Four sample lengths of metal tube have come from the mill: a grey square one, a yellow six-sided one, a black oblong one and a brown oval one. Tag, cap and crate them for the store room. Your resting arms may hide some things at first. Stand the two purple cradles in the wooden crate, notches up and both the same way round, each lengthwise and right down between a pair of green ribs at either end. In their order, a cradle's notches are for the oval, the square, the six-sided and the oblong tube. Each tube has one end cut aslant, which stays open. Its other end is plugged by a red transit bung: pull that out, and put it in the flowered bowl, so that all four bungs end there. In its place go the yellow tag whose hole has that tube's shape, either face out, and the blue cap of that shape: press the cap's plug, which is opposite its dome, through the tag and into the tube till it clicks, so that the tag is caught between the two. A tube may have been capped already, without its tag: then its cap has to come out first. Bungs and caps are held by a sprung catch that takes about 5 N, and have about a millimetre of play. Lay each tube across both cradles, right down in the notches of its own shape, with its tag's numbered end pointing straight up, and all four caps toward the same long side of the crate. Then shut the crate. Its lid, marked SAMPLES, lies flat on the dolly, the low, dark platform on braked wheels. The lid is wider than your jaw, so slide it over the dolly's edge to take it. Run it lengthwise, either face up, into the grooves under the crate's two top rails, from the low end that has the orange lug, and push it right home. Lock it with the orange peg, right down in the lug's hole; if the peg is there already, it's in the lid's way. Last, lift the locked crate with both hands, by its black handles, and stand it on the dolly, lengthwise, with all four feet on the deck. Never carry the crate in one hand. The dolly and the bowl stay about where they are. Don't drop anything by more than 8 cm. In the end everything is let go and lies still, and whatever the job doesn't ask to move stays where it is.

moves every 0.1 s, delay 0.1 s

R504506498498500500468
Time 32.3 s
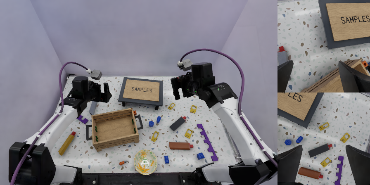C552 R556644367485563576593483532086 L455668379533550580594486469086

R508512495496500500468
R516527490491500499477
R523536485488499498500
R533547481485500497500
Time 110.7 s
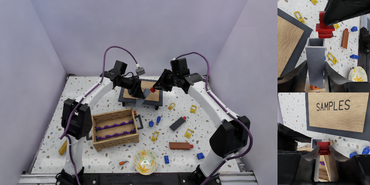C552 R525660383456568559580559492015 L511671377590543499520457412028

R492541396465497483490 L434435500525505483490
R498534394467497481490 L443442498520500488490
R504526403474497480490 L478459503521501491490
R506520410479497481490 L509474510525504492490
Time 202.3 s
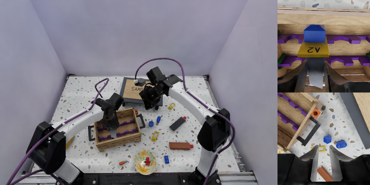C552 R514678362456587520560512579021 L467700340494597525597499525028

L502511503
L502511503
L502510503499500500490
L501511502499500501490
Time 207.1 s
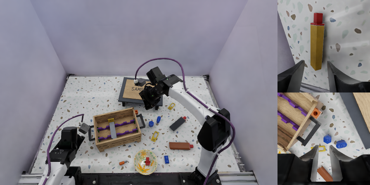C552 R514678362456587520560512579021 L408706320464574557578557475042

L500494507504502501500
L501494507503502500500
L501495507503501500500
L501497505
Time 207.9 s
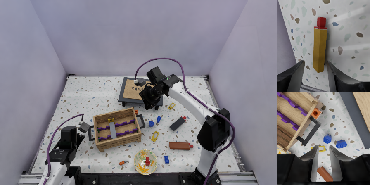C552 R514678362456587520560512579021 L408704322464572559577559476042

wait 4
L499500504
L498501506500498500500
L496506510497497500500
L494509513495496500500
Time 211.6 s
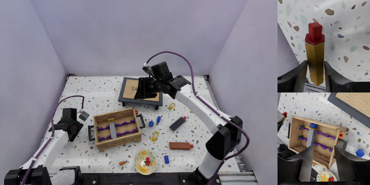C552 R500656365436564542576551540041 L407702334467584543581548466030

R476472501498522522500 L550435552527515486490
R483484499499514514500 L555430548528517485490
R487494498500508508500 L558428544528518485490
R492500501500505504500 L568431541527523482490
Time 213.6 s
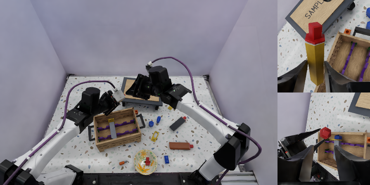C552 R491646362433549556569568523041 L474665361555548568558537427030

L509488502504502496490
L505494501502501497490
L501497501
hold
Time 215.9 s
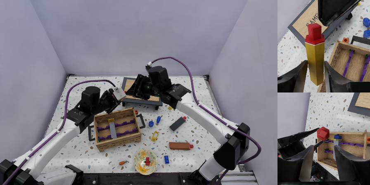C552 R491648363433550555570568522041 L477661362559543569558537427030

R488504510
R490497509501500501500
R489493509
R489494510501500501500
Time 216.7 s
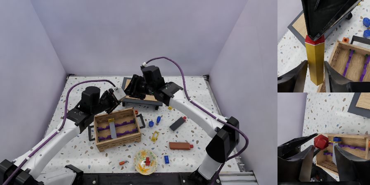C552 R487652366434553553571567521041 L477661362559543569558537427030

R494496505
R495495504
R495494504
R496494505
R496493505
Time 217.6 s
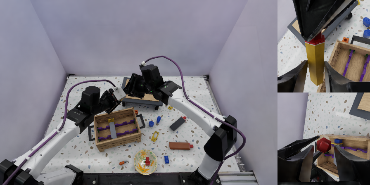C552 R485651367434552553571567522041 L477662362559543568558537427030

hold
R499500501500500500460
R499500501500500500460
R500500500500500500473
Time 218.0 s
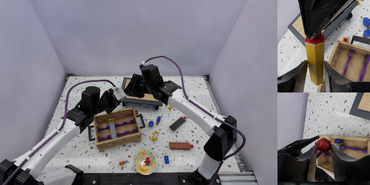C552 R485651367434553553571567521023 L477662362559543569558537427030

R500499500500500500482
R500499500500500500482
R500499500500500500482
R502496501501500501490 L499503498499500501490
R503493502 L498506498498499502490
R504490503502501501490 L497509497497499502490
R505488505503501502490 L496511497496498503490
R506487505503501502490 L495512497496498503490
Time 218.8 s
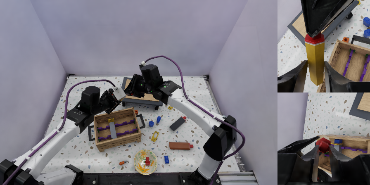C552 R485651367434553553571567521019 L477662362559543569558537427030

R506484506504501502490 L494514496495498504490
R506482506504501502490 L492517496495497504490
R506481506504501503490 L492517495494497504490
R506480506505501503490 L492518495494497505490
R506481506505501503490 L492519495494497505490
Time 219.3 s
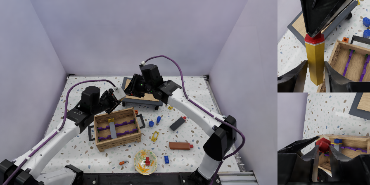C552 R485651367434553553571567521019 L477662362559543568558536427030

R506481506505501503490 L492519495494497505490
R506481506505501503490 L492519495494497505490
R506481506505501503490 L492518495494497505490
R506481506505501503490 L492519495494497505490
R505481506505501503490 L492518495494497505490
R505482505505501503490 L493517495494498504490
R501489500503500502490 L499504499
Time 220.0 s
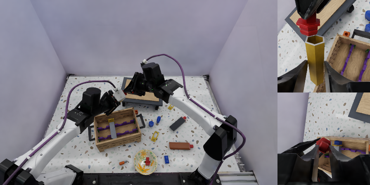C552 R487648370434551556570568521019 L474667361554550567559535427030

R499498496 L504489504503501497490
R498505496 L506484505506502496490
R498509496 L506484505506502496490
R498509497 L506484505506502496490
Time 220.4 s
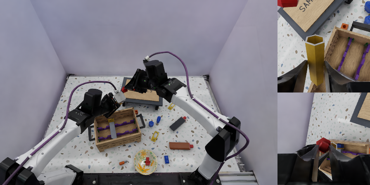C552 R488644371434547558569569523019 L473670360553554566558533426030

R498509497 L505486504505502497490
R498509497 L504489503503502498490
R499509497 L503491501502501498490
R500509498 L502493501
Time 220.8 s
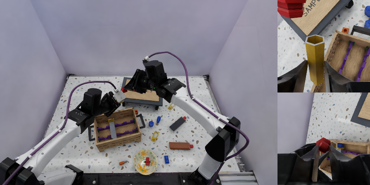C552 R487644370433547558569569523019 L474668361554551567558534426030

R500509499 L501493501
R501508499 L501494501
R501507500 L500494501
R500506500 L500495500
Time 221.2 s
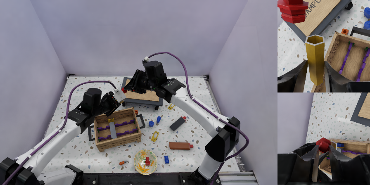C552 R487645370433548557569569523019 L475667361555550567558534426030

R500505500 L500498500
R500504500
R500503501
R500502501
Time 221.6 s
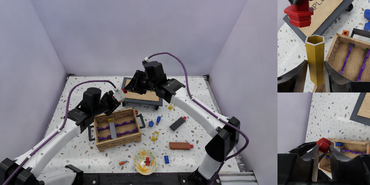C552 R487646369434549557569568523019 L475666361555549567558535427030

hold
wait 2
R499504495502496497490 L501495504500500497490
R499506488503491495490 L502489508500501493490
R501514473508479488490 L504473518500501486490
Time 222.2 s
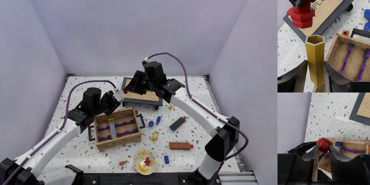C552 R487647369434549556570567523019 L475666361556549567558535427030

R502521458512467482490 L506461528500502480490
R505525441517455478490 L498448543501499475490
R507527426520446476490 L493436554504498472490
R508524421523443481490 L486433561509495474490
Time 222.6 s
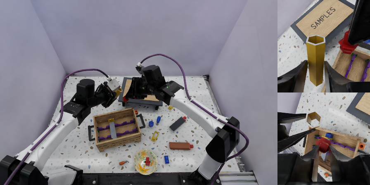C552 R488655360429557542570552548019 L472655370561539570566525429030

R509514426525444487490 L484442562510493478490
R510510431526445494490 L501462557510495482490
R508509435526446498490 L516475555510496484490
R510519434525446501490 L536491550510493484490
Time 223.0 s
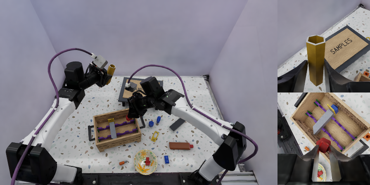C552 R490664339424564514541529587019 L467636389560516578576519438030

R511526433524446503490 L550501546510490484490
R513533433523447507490 L570517531506493486490
R512533434522448511490 L578530519502497488490
R514535438518454513490 L571537508498499491490
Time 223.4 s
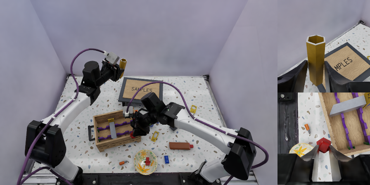C552 R495677319426566487494512599019 L485639400560505580579514440030

R515535442514459514490 L562540501496500494490
R512534454510470513490 L545535498496500497490
R507533465508478513490 L532531497496500498490
R506530474503486509490 L517521500497499499490
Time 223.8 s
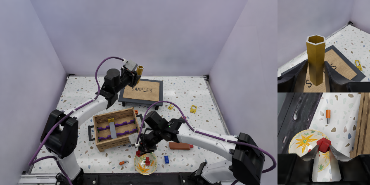C552 R503694302431565467458502591019 L505650399564505577576509436030

R507528479499491505490 L507516502
R505518485498494503490 L503514503
R503513488497496502490 L503513503
R500506491497497502490 L503514502
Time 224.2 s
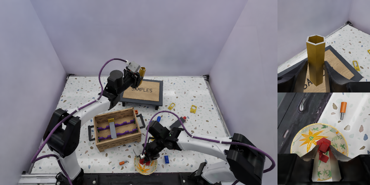C552 R507704297434565463452500588019 L507651399564505576576508436030

R498501493497497502490 L503514502
R498498493497497503490 L503514502
R498497493497497503490 L503512500
R498497493497497503490 L501508499
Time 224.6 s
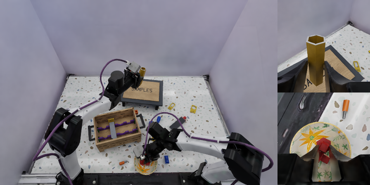C552 R507706296434565463451500587019 L508653400563505577577507437030

R498497493496498502490 L500504499
R499498493497498502490 L499503499
R500499495497499501490 L499503499
R500499496 L499503499
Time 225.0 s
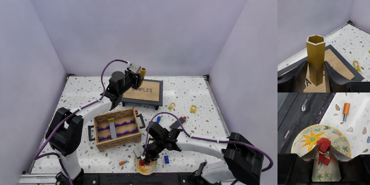C552 R507705295433563460450501586019 L508654400563506578577507437030

hold
hold
hold
hold
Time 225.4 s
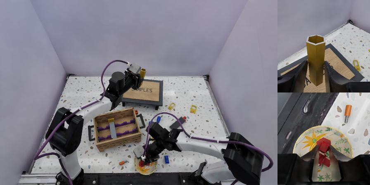C552 R507705295433562459449502586019 L508654399563506578577507437030

hold
R501500501500500499521
R501500501500500499521
R501500500500500499519
R501500501
hold
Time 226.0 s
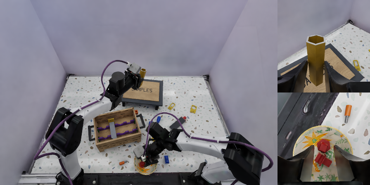C552 R507705295433562459449502586039 L508654399563506578577507437030

hold
hold
R502496502500501499500
R503492503499502498500
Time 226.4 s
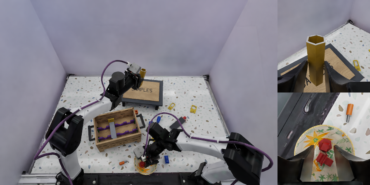C552 R507706294434563458449503586039 L508654399563506578577507437030

R511487512499509494500
R518481522498516491500
R522470548503528494509
R524462569508537496509
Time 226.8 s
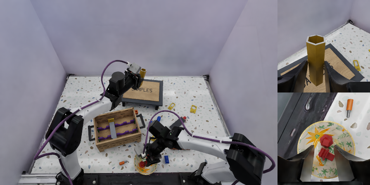C552 R510703297434565461455508589040 L508654399563506578577507437030

R533467580509546495506
R541475582507552492500
R537483592508557498500
R527484603512561504500
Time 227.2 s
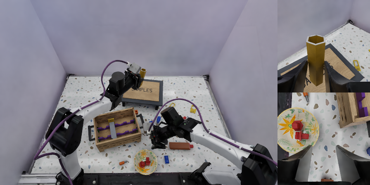C552 R519693319427569496497503600047 L508654399563506578577507437030

R515490601515557511500
R509498594516553515500
R511518565509542512500
R514527544504533508500
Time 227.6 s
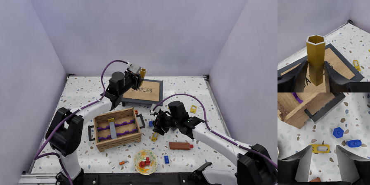C552 R524695343433564537546497589047 L508654399563506578577507437030

R514521526503523504500
R512516516502515502500
R508505513504510501500
R506500512504508501500
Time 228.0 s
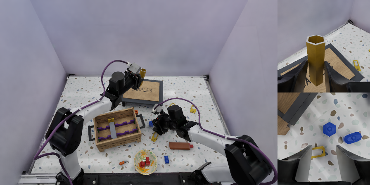C552 R527704347440565546561500579047 L508654399563506578577507437030

R505497512505507501500
R505497511505506501500
R505497510505505500500
R505498510504505500500
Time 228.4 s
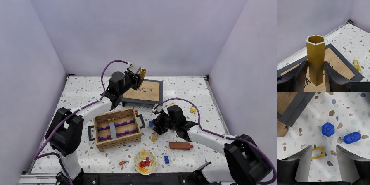C552 R527704348440564548563500578047 L508654399563506578577507437030

R505498509504504500500
R503498507503503501500
R502499504
hold
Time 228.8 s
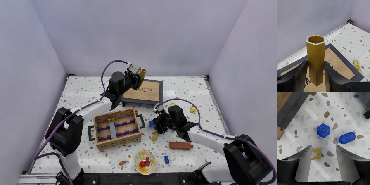C552 R529704350442562552566498575047 L508655399563506578577506437030

hold
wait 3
R497503500498499499500
R494506502497499499500
R490511506496498498500
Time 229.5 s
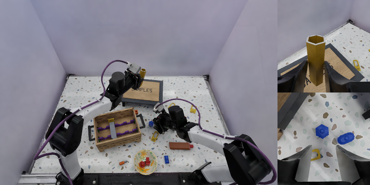C552 R529705350442562553566498575047 L508655399563506578577506437030

R486511510496498498500
R485504513498498499500
R483500513499497499500
R484497511
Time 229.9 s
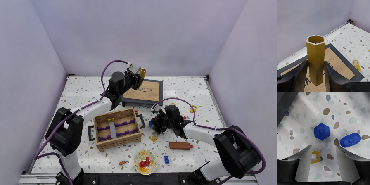C552 R528711352445568548566501575047 L508655399563506578577506437030

R485498510500497500500
R487500507
R488499507500498500500
R487498508
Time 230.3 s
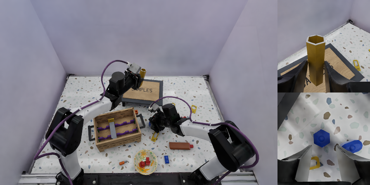C552 R525713353445570546565501576047 L508655399563506578577506437030

R486497509501498500500
R487495508
R489494507
R491493505
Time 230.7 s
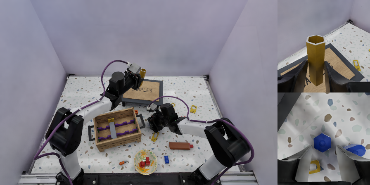C552 R524715354445571545565502576047 L508655399563506578577506437030

R492492505
R492493505
R492492505
R493494504
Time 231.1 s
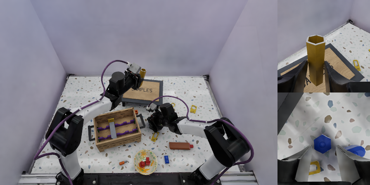C552 R523714355445570545564501577047 L508655399563506578577506437030

R497497502
hold
hold
hold
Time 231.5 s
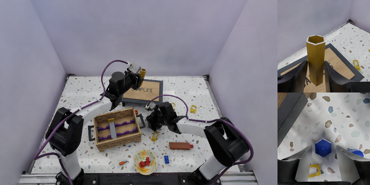C552 R522713356444569546564501577047 L508655399563506578577506437030

R501501499499500500460
R501501499499500500460
R501501499499500500465
R501500499499500500472
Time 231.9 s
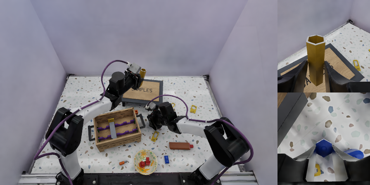C552 R522713356444569546564501577029 L508655399563506578577506437030

R501500499499500500471
R501500499499500500471
R501498498
R502496497498500499490
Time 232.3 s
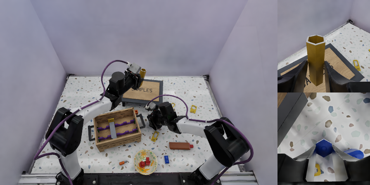C552 R522713356444569545564501577029 L508655399563506578577506437030

R504489497
R506482498498502499490
R508464507502505501490
R508446516506508503490
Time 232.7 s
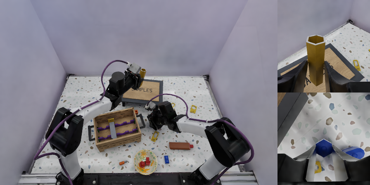C552 R522712355446572543564502577029 L508655399563506578577506437030

R511426531513512507490
R515415539517516509490
R524417541518519510490
R531420541517522510490
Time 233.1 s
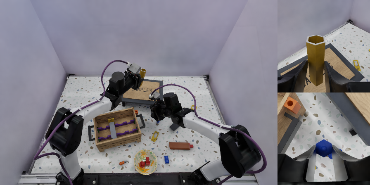C552 R524691364446562557572499570029 L508655399563506578577506437030

R543440541513527508490
R551457541508531507490
R564482543504536506490
R572500545501539506490
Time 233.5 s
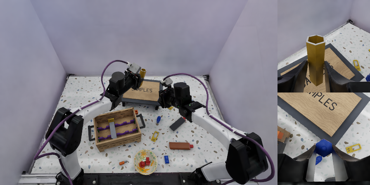C552 R536675377458551575587498550029 L508655399563506578577506437030

R580518542498541505490
R582528540497542505490
R584529533499541504490
R585526528501540504490
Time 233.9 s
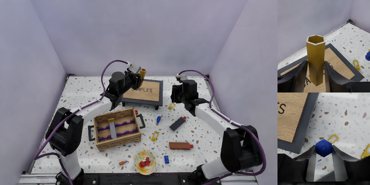C552 R560684388488557582599503512029 L508655399563506578577506437030

R585526521501538503490
R585528514500536502490
R574530506499531501490
R564530502498526500490
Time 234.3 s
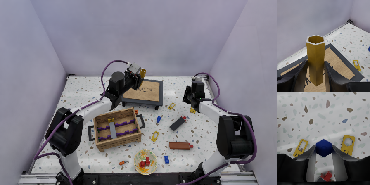C552 R586697392517563576597504475029 L508654399563506578577506437030

R546525500498518499490
R534521499498513498490
R520512501500507498490
R512505503501505498490
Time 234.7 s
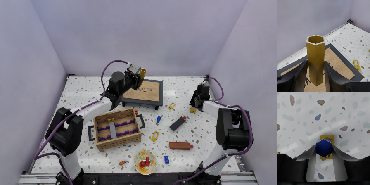C552 R600708390529569567591502458029 L508654399563506578577506437030

R508498505503503498490
R507496505504503498490
R507494505504503498490
R507494505504503498490
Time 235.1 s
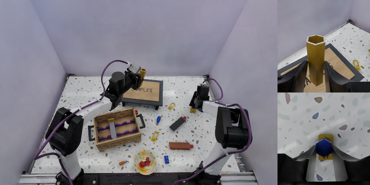C552 R600710390530569566590502457029 L508654399563506578577506437030

R507495504503503498490
R507495504503503498490
R506495504503502498490
R505496503502502498490
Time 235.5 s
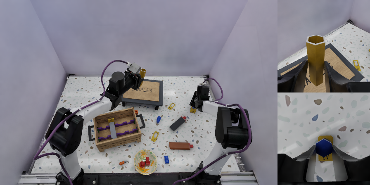C552 R601709390531568566590502456029 L508654399563506578577506437030

R502498502
hold
hold
hold
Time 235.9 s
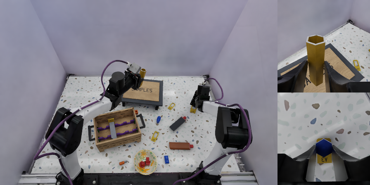C552 R602708391533567567589501455029 L508654399563506578577506437030

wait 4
R500501500
R499502500
R499504500499499500490
R498506500
R499508500498500500490
R499508500
